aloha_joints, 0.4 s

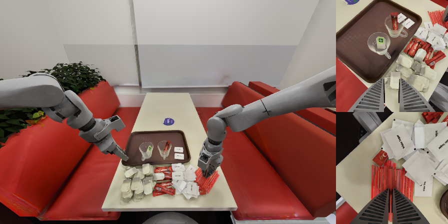R joints 35 -44 -138 -114 7 -15 51, 282 -176 27, 0 -1 -100, 66 75 -1, 5. L joints -33 88 108 -133 -77 64 -10, 294 235 157, 24 -28 -93, -76 -65 0, 33. Base. Camera -115 25 637, 87 0 -50, 0 -100 1
[-0.570, 1.531, 1.883, -2.323, -1.352, 1.113, -0.171, 0.27, 0.618, -0.765, -2.401, -1.993, 0.119, -0.256, 0.889, 0.04, 0.000, 0.000, 0.000]

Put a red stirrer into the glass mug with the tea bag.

[-0.570, 1.531, 1.883, -2.323, -1.352, 1.113, -0.171, 0.27, 0.687, -0.797, -2.397, -2.041, 0.136, -0.251, 0.938, 0.02, 0.000, 0.000, 0.001]
